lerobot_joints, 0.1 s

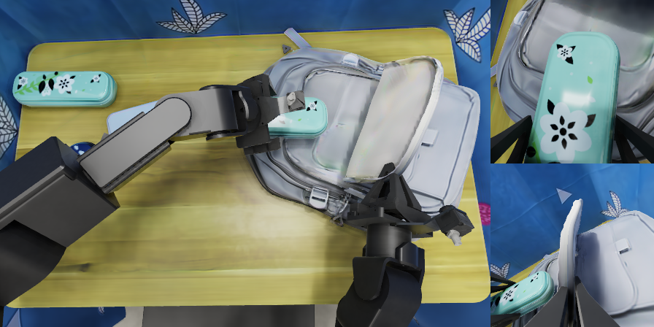R joints 1 6 -4 -118 -24 -23 33, 437 -294 182, 96 -17 -20, -24 -88 -42, 5. L joints 61 -3 -72 54 42 -29 -42, 551 -119 97, 27 -55 -79, -96 -20 -19, 82. Camera 354 -90 644, 19 4 -98, 4 -100 -4
{"right_j1.pos": 1.5, "right_j2.pos": 6.4, "right_j3.pos": -4.1, "right_j4.pos": -118.1, "right_j5.pos": -24.1, "right_j6.pos": -23.3, "right_j7.pos": 33.2, "right_grip.pos": 5, "left_j1.pos": 61.1, "left_j2.pos": -2.9, "left_j3.pos": -72.2, "left_j4.pos": 53.7, "left_j5.pos": 41.9, "left_j6.pos": -28.8, "left_j7.pos": -41.8, "left_grip.pos": 82}

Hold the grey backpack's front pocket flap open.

{"right_j1.pos": 1.5, "right_j2.pos": 6.4, "right_j3.pos": -4.1, "right_j4.pos": -118.1, "right_j5.pos": -24.1, "right_j6.pos": -23.3, "right_j7.pos": 33.2, "right_grip.pos": 0, "left_j1.pos": 61.4, "left_j2.pos": 2.8, "left_j3.pos": -73.7, "left_j4.pos": 46.9, "left_j5.pos": 39.9, "left_j6.pos": -28.0, "left_j7.pos": -39.7, "left_grip.pos": 42}
